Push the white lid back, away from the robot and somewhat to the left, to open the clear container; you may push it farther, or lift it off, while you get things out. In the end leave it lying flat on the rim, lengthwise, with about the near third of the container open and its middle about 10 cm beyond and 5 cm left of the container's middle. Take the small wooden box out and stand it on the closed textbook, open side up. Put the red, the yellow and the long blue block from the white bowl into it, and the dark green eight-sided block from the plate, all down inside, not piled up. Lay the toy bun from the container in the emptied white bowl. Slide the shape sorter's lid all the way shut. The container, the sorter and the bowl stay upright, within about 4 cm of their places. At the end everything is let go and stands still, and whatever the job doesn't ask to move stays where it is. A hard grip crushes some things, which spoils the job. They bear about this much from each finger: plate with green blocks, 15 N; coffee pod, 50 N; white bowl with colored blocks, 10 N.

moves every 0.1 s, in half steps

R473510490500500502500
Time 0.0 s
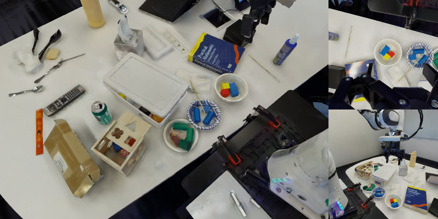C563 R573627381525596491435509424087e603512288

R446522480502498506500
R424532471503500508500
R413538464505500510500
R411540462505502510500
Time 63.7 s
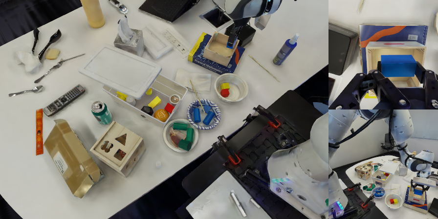C563 R580690436500600500452500412060e593546351

R498506504
hold
hold
R500496498
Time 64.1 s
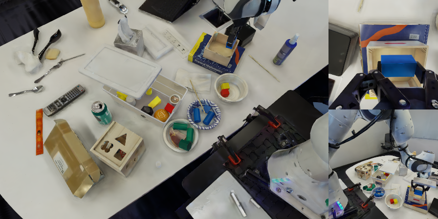C563 R579691436500600500451500413060e593547352

R500496498
R500496496
R500496496
R500496496
R500496496
R502498496
R502498496
R502500494
R501502492
R501524492
R501548492
R500564494
R500572500
R498568506
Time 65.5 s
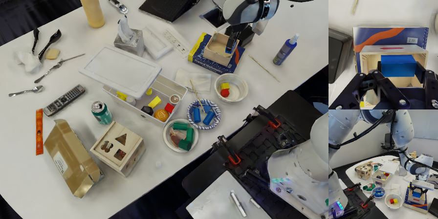C563 R580698433501600497451498413060e593550353

R499550514
R499540518506498502490
R497534520506498502490
R497532520506498502490
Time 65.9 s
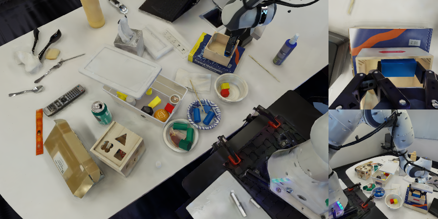C563 R580702433500600498451498413060e592553355

R499534518
R499534518
R499536518
R499534518
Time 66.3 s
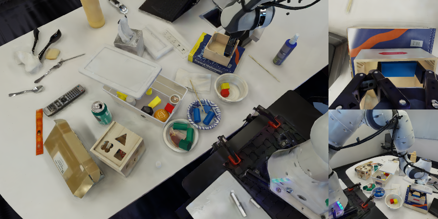C563 R579705433500600498451498413060e592555356

R499528518
R499522518
R499518516
R499514516
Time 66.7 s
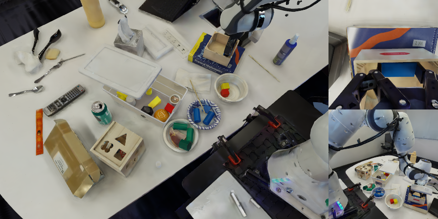C563 R579707434500600499451499413060e592557357

R501514512
R501510508
R502506504
hold
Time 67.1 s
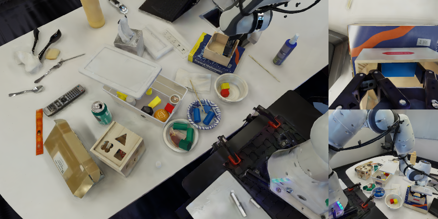C563 R579709435500600500451500413060e592558358

hold
R502496500
R502496500
hold
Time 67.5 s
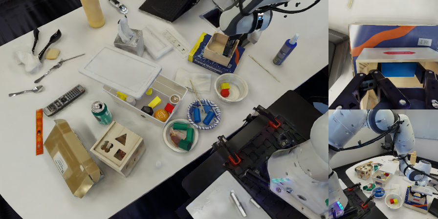C563 R579709436500600500452500412060e592559358

R502498498
R502498498
hold
R500498496
R498498496
R498498496
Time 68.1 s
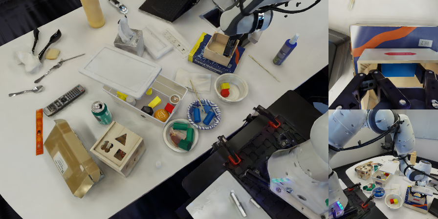C563 R580709436500600500452500412060e592559358

R498498496498500500514
R498498496498500500506
R498498496498500500506
R498498496
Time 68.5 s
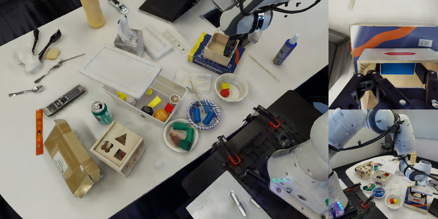C563 R580709436500600500452500412065e592559358

R498498496
R500498496
hold
hold
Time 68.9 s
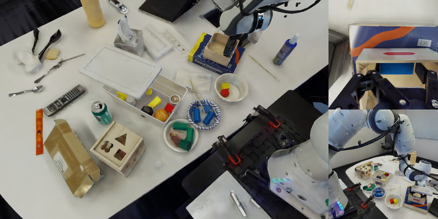C563 R579709435500600500452500412065e592559358

hold
hold
R500452500
R500406500
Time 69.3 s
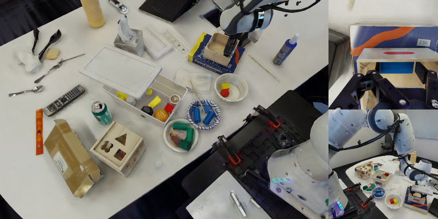C563 R579708435500600499452499412065e592558358

R499388484500514500500
R497388464500526500500
R494424440500542500500
R491460426500552500500
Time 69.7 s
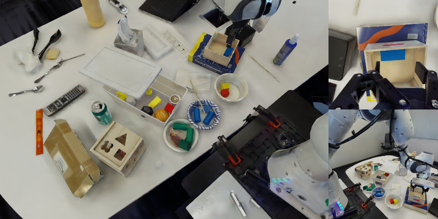C563 R579692434500600500443500418065e593547351

R488488419500556500500
R489500423502558498500
R491504426504560498500
R491504428506560498500
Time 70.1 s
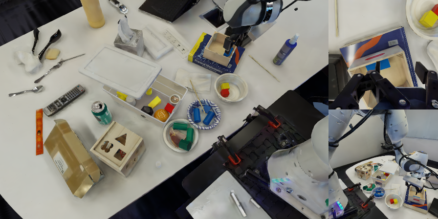C563 R577692423500600497424498435065e590542347

R491508422506560498500
R490512416506562500500
R492522412506556500500
R494528410506550498500
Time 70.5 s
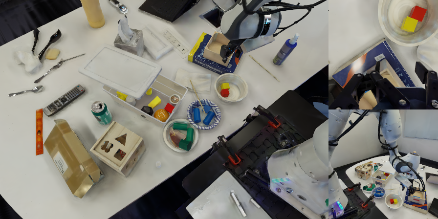C563 R575695412499600497411498455065e587539344

R496530416506542498500
R498520438508532497500
R501516450508528497500
R501512460508526497500
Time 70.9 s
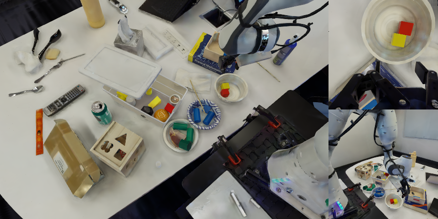C563 R574700400499600497405499470065e584539343

R501510464506524498500
R500510468506522498500
R498508476506520498500
R499508482508518499500
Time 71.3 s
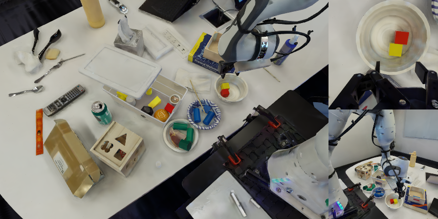C563 R574702395500600497403499476065e583539343

R499506486508516499500
R499508486506516500500
R499508486506514498500
R499508488506514498500
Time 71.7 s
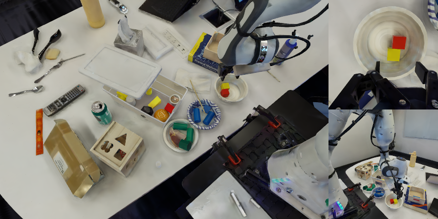C563 R573703392499600497402499480065e582539342

R500506494506512498500
R500506498506512498500
R500504504508510499500
R502504506508510499500
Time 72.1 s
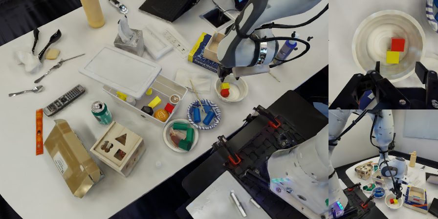C563 R573703390500600497402499482065e582539342

R502504506506508500500
R502504506506508498500
R502504504504506498500
R502504502
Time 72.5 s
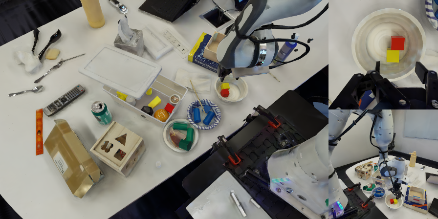C563 R573703391500600499401499485065e581539342

R502504502
R504502502
R504500502
hold
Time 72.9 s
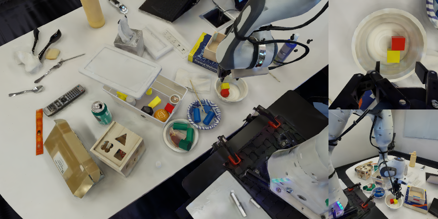C563 R573704390500600500401500486065e580539342

hold
hold
hold
hold
R498516502500500500473
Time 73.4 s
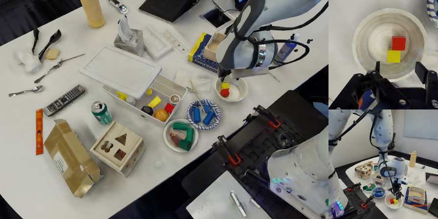C563 R573704391501600500401500486064e580540343

R498528502500500500473
R498538502500500500476
R496534504500502502486
R494532506
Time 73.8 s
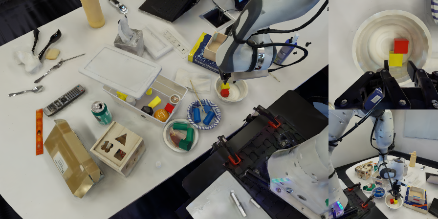C563 R574707390502600500401501486038e580542344

R493530509
R493528511
R493528511
R493526511
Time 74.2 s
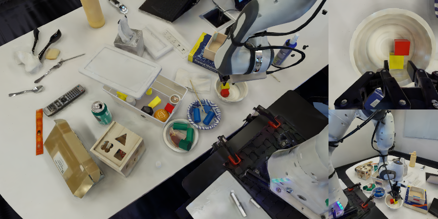C563 R574710390502600500401502486038e579545346

R493526509
R493522509
R493516509
R493512509
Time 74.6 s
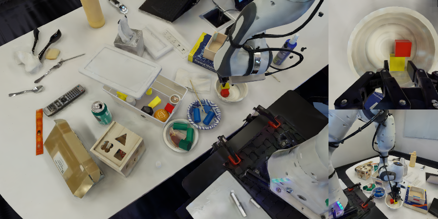C563 R574713390502600500401502486038e579547348

R493508509
R492506507
R496506506
R498504504
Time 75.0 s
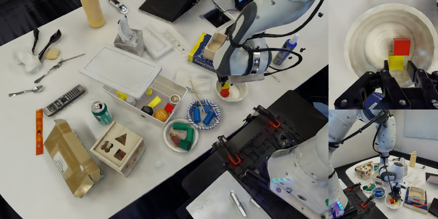C563 R573713391500600500401500487038e580547349

hold
hold
hold
hold
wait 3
